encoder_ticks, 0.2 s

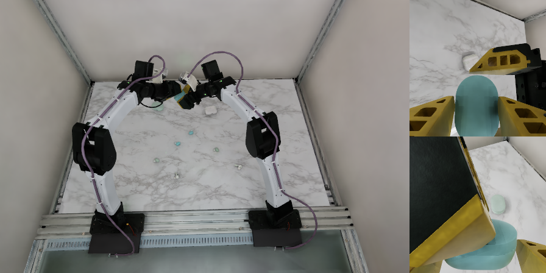R joints 27 134 122 -35 -43 -29, 484 58 180, 17 83 -53, 96 -26 -10, 69. L joints -15 114 99 -31 29 -31, 490 77 202, 45 -65 -62, -14 -73 67, 39. Camera -147 -17 938, 50 -2 -87, -3 -100 1
2353,3567,3438,1649,1563,1718,69,1875,3342,3174,1699,2381,1696,39

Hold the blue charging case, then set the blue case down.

2352,3556,3424,1650,1563,1718,68,1875,3342,3174,1699,2381,1696,34
